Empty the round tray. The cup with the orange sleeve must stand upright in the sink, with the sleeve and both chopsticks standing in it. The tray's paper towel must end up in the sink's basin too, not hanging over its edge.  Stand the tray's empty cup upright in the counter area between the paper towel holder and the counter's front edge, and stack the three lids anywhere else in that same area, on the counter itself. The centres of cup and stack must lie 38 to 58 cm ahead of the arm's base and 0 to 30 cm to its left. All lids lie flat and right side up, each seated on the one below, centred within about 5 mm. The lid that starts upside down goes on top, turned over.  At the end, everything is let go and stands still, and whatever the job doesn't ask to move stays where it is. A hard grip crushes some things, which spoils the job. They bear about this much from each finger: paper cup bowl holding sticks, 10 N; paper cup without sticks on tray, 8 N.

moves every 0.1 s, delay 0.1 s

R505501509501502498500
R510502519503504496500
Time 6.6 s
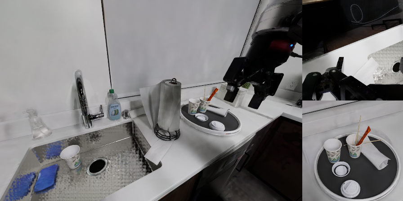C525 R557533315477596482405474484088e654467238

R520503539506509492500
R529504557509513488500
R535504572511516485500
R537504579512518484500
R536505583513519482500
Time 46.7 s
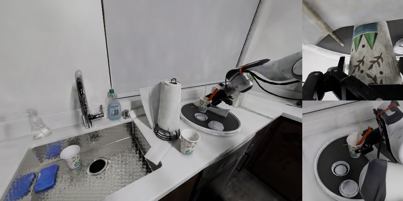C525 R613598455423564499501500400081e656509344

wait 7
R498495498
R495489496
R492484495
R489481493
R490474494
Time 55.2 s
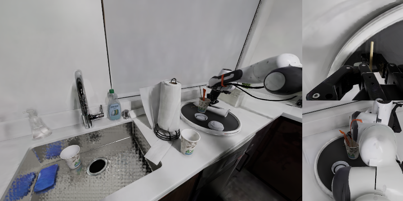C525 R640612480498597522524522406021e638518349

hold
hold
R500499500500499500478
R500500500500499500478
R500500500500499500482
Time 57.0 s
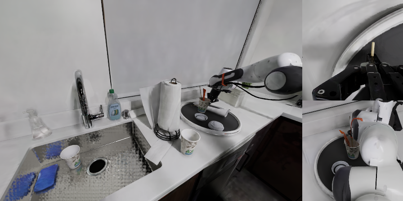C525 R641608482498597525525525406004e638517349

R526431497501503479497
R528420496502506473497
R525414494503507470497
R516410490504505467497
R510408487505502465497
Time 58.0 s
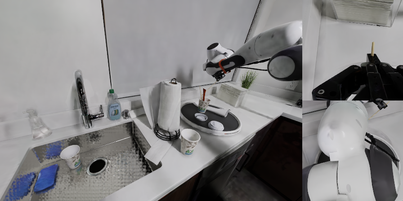C525 R646550483559570540547511412004e620498338

R467456461504497470497
R462469460504497472497
R460476460505497472497
R465481463505498476497
R471482467505498480497
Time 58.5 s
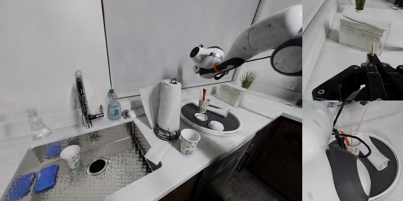C525 R629537475577541549556493417004e607492328

R487484475504500488497
R500485482504502494497
R509485487504503498497
R511485489504503500497
R509486489504503500497
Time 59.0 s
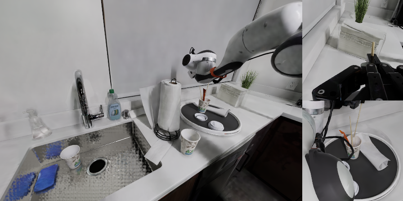C525 R622536470580530552557486419004e601491323

R507487490504502500497
R504489490504502500497
R502493492
R500497495
R500500498
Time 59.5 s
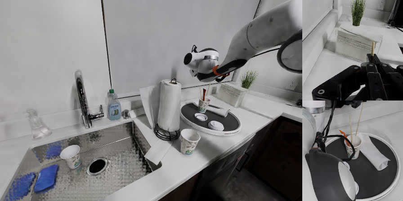C525 R624533467581528551556489418004e602488321

hold
R501500502
R500500502
R500499503
R499499503
R499499503
R498509502
R498519502
R497533501
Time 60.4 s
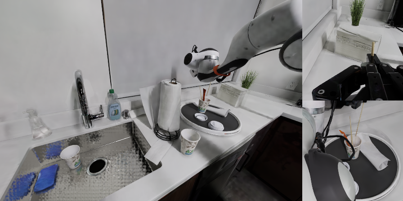C525 R624533467582528551555489417004e602488321

R495544500
R494550501
R493551502
R494545503
R494539503
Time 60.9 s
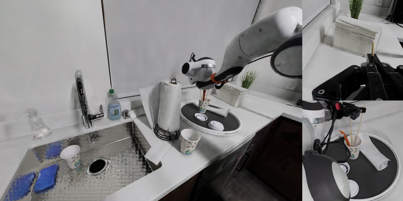C525 R624547465582527550554488417004e599492322

R495532503
R496528503
R497520504
R498514504
R498509504500498502521
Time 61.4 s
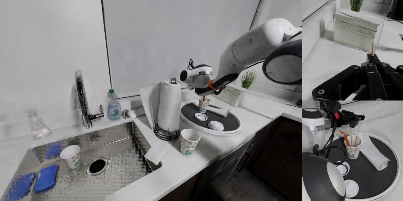C525 R623557465583527550554488417004e597495324

R498507504500498502521
R498506504499498502518
R498506504499498502509
R499506503
R501505503
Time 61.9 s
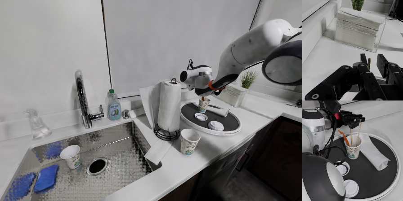C525 R622558465582527551555489417024e597496324

R501503502
R501501501
hold
hold
hold
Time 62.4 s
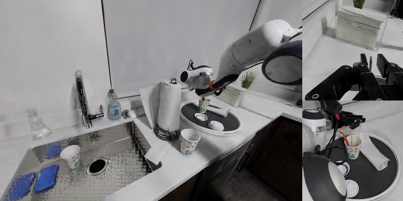C525 R622559466581529551556489418024e598495325

R494492494498503503500
R490486488495507507500
R492481481492510517500
R497478476489513525500
R505478474488514533500
R511479473487514538500
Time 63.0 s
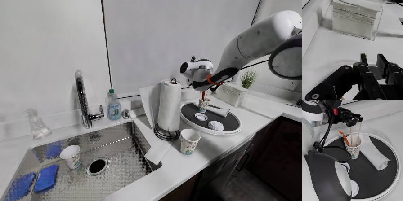C525 R620555462579544543550494414024e601492324

R514482472487514541500
R514485471487514542500
R512492472487513543500
R509498475487512543500
R508507480487511543540
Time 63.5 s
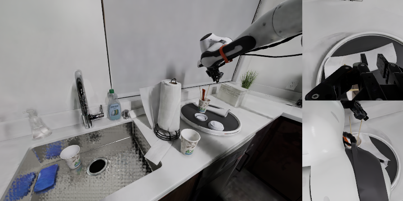C525 R626548454551583523533506406024e616481322

R508513485488511543540
R508521491489510543540
R508525495490509543540
R508532500491508544540
R508536505492508544534
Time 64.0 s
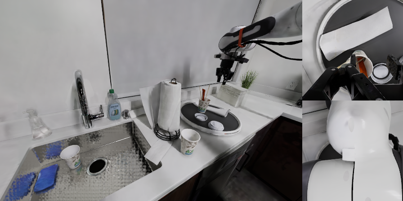C525 R633551450502600508513508401058e631480324

R506540510492507544525
R504542512493507544516
R498545513494504542507
R493546513495502539500
R481550511497496534500
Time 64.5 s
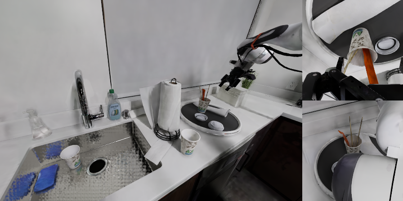C525 R638564451451587503496502400088e645487332

R470554509498491530500
R465549507500489525500
R466542506501489521500
R476527505502492514500
R486513504502494509500
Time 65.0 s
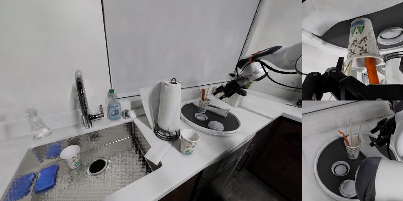C525 R630581452427568497502498400088e654501341

R493503503502496506500
R495499502502496505500
R496500501501497505500
R495503500501497505500
R497506500500498504500
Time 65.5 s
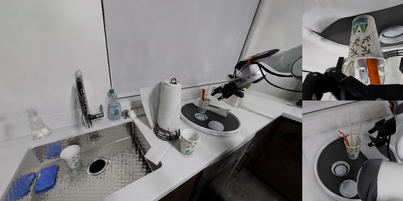C525 R628582453424565496505499400088e654505343

R498506500
R500504500
hold
hold
R500498500
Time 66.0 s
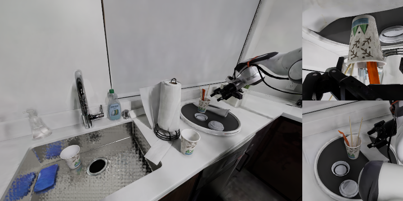C525 R627584453422563494507500400088e655508344

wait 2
R499500498
R499501498
R499500498
R499500498
hold
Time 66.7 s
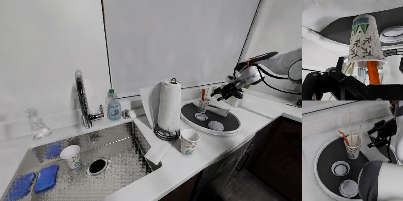C525 R627583453423563494507500400088e655508344

hold
hold
hold
hold
hold
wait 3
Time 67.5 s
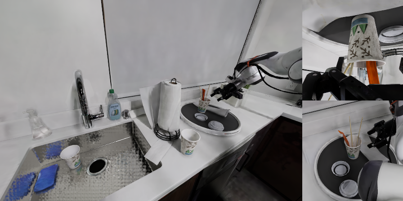C525 R627584453423563494507499400088e655508344

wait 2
R500501502
R500501502
R493507503500498501500
R485513504500495503500
R475521504500492506500
R468528505500490508500
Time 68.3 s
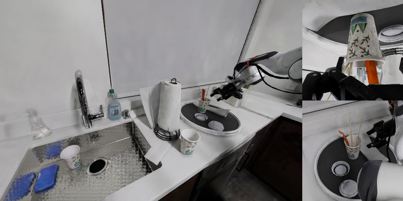C525 R625584452422562493508499400088e654509344

R466530505501491507500
R468530504501493505500
R473525503502495503500
R476519503503497502500
R481514503504498502500
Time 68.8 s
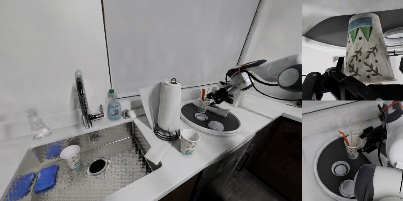C525 R613594451420558486515496401088e652517348

R484513502504499502500
R490510501503499502500
R495507501503499502500
R498503501503498502500
R499501502503499502500
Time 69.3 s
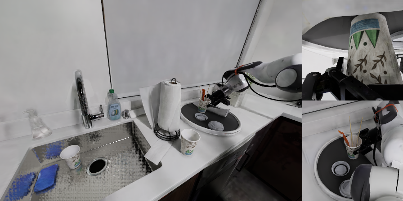C525 R609597451420558486515497401088e650517348

R499501502503499502500
R499501502503499502500
R499501502502499502500
hold
hold
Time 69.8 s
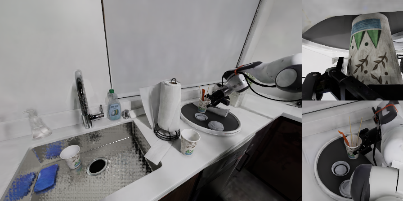C525 R608597451420558486516499401088e650517348

R501501501
R501501501
hold
hold
hold
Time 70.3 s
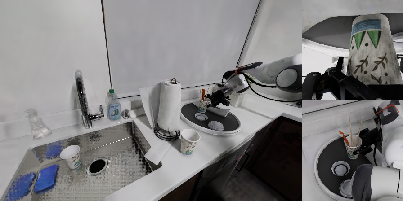C525 R608598451419557487516500401088e650518348

hold
hold
hold
R501500501500500500490
R501500501500500500490
R500501501500500500493
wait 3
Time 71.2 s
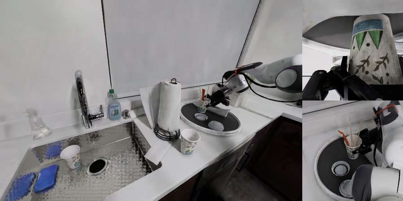C525 R608598452419557487516500401077e650518348

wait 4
R499496498
R499493498
R498489497
R497486496
R497482495
R498479495
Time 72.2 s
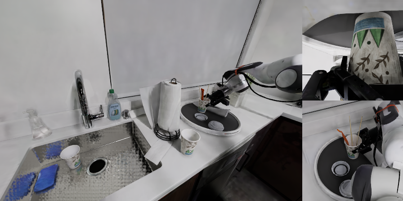C525 R608596452419557487516501401077e650518348

R498477494
R499476493
R499480492
R499486491
R499491491497500499500
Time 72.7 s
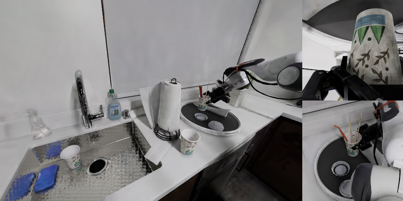C525 R608591453419557488516502401077e650516348

R499494490497500499500
R499495490497500499500
R499495490497500499500
R500495491
R500496493
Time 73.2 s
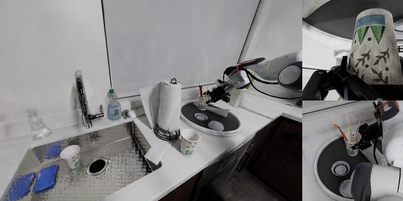C525 R607590452419557488516501401077e650514347

R501498495
R501500497
R502502499
R502503500
R502503501
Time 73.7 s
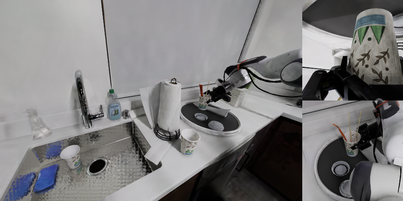C525 R607588450419557487516500401077e650512346

R502503502
R501502502
R501501502
R501501503
R500501503
R500501503
R500501503
R500501503
R500501503
R500501502
R500501502
R500501502
R499501501
R501498493
R502495485
R505488468
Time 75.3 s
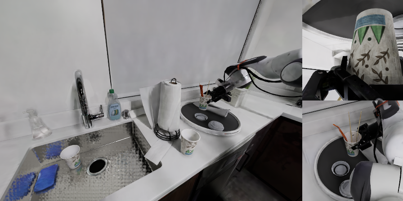C525 R608588450419558487516500401077e650510346

R509481452500498500500
R512471434
R515465421
R514462411501499501500
R511463404
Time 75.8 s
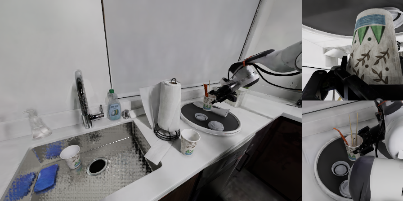C525 R611583438420558485518499402077e650497339

R502465401502499501500
R494468400
R481472401
R472474403502500500500
R460477407
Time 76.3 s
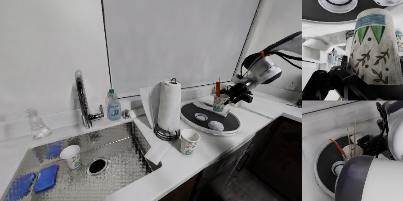C525 R612571410420557482521499402077e648475318

R450479411503500500500
R440483417503500500500
R435486421504500500500
R433488426503501500500
R433490429503501500500
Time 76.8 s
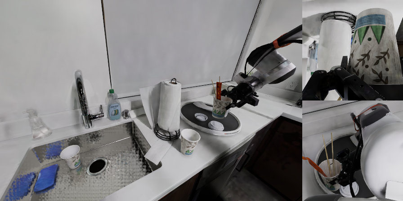C525 R593565383420557480524500403077e640463295

R433491434
R433492437
R431492441501502500500
R430493444
R429495449501501499500
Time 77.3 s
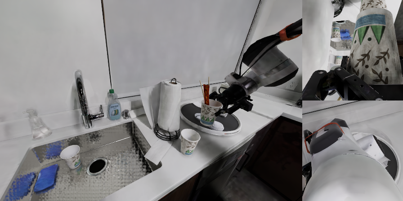C525 R565563362420557479527502404077e634459278

R429496452501500499500
R428497456501499499500
R427498460
R425500465500499500500
R423499469499499500500
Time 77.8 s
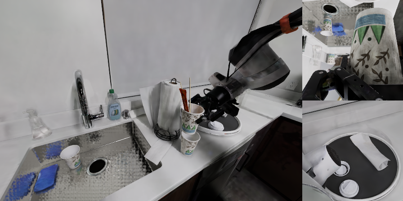C525 R537562345422558478531504405077e631459271

R419500473499498501500
R416502476498498501500
R414504477498498501500
R413505478497498501500
R412506478497498501500
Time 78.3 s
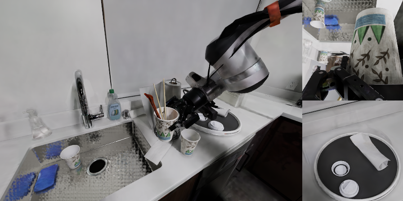C525 R508561334424560475536507407077e625460277

R411507478497498502500
R412514479497497501500
R413520480497497501500
R415528482497497500500
R417534484497497500500
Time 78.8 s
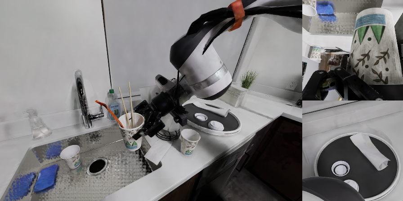C525 R478564324425559471540507409077e613467293

R421541486498497500500
R423545488498498500500
R427551490498498501500
R429554491498498501500
R432558492498498500500
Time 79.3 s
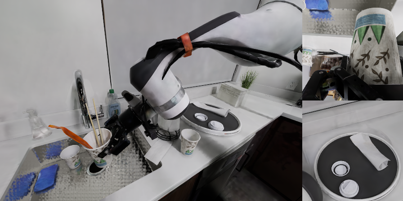C525 R453578317427559467545507411077e594483307

R435561493498498500500
R443563495
R450565496499500501500
R461566499
R469567501
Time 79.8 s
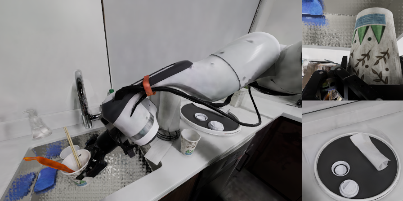C525 R435601313428560464549506413077e577506310

R478567502
R484567503
R489564503
R491561503
R491551502
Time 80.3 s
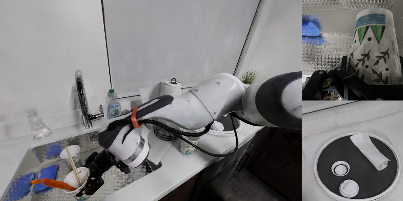C525 R430626313429560464549505413077e569527310

R491542501
R492533500
R493527499
R496522498
R498520497
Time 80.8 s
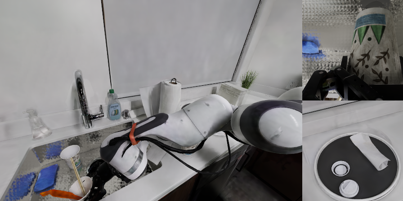C525 R430641314428560464548505412078e567540309

R498513497
R498508497
R497503498
R497500498
R497499497
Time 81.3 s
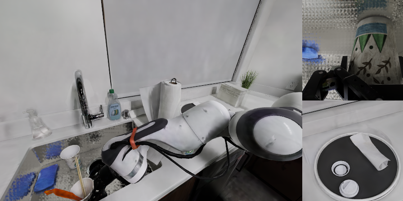C525 R430646314428559464548506412078e567545308

R498500497
R499501497
R500501498
hold
hold
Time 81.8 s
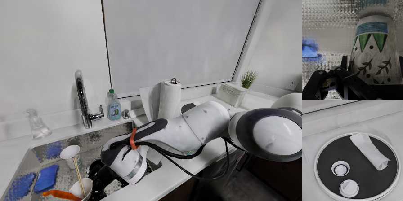C525 R430646313427559464548506413078e567545308

hold
hold
hold
R500500500500500500510
R500500500500500500510
R500500500500500500507
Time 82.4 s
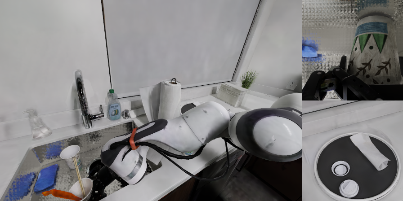C525 R430646313427559464548506412084e567545308

hold
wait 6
R508494504
R515488508
R525479512
R535470514
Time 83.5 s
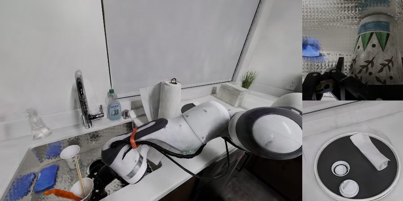C525 R430645314427558466547508412088e568543310

R547456516
R556446517499498498500
R557432513497501494500
R556423508496504490500
R550415502494507485500
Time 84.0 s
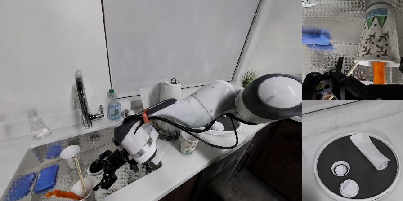C525 R439629324425556466546507411088e576528320

R545411497493510482500
R549412499492512479500
R555414503492514478500
R571426511492518476500
R584437518492522476500
